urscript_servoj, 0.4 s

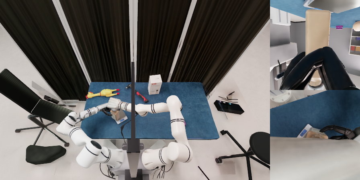R joints 86 -89 28 -90 2 24 -102, 380 168 214, -15 9 -99, 28 96 4, 41, tips -30 95 117, -47 128 135, -39 76 79, -52 77 65, -65 78 52. L joints -45 -83 4 -46 120 67 -88, 385 190 123, -44 -88 -18, 90 -44 -2, 40, tips 20 92 120, 42 125 141, 35 76 81, 48 79 68, 64 75 59. Camera -161 2 1246, 57 1 -82, 2 -100 1
servoj([1.5082, -1.5462, 0.4830, -1.5690, 0.0279, 0.4174, -1.7756]) # right
rq_move(156) # right
set_thumb([-0.030, 0.095, 0.117]) # right
set_index([-0.047, 0.128, 0.135]) # right
set_middle([-0.039, 0.076, 0.079]) # right
set_ring([-0.052, 0.077, 0.065]) # right
set_little([-0.065, 0.078, 0.052]) # right
servoj([-0.7814, -1.4570, 0.0706, -0.7970, 2.0908, 1.1740, -1.5359]) # left
rq_move(156) # left
set_thumb([0.020, 0.092, 0.120]) # left
set_index([0.042, 0.125, 0.141]) # left
set_middle([0.035, 0.076, 0.081]) # left
set_ring([0.048, 0.079, 0.068]) # left
set_little([0.064, 0.075, 0.059]) # left

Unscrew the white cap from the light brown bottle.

servoj([1.5619, -1.4925, 0.4918, -1.5356, 0.3339, 0.4391, -1.6201]) # right
rq_move(255) # right
set_thumb([-0.030, 0.094, 0.117]) # right
servoj([-0.6938, -1.4042, 0.0379, -0.8842, 2.0067, 1.1114, -1.4735]) # left
rq_move(255) # left
